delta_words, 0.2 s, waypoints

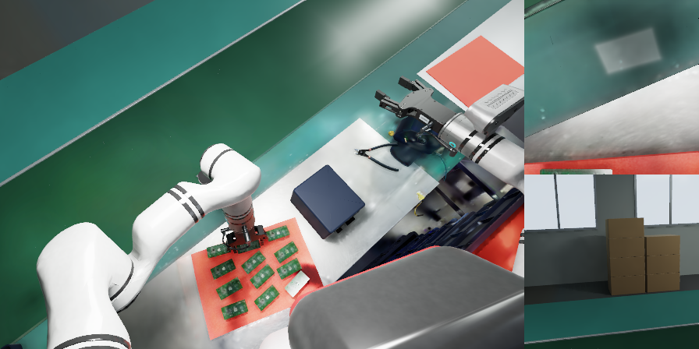R 281 494 402, -53 25 81, 84 2 54, 64. L -35 708 111, 6 98 -19, 96 0 27, 63. Camera 734, 0 92 38, 100 0 0

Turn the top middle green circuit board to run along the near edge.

L down 4 tipaway 0 close 13
